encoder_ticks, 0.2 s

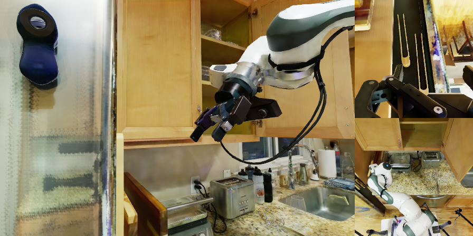R joints 41 -33 -13 -131 29 124 -57, 394 306 522, 12 66 -75, -96 25 7, 84. Camera 126 582 545, 79 -61 7, -61 -79 -1
2517,1676,1903,561,2379,3464,1394,84

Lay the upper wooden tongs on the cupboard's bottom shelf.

2564,1756,1881,661,2416,3460,1320,84
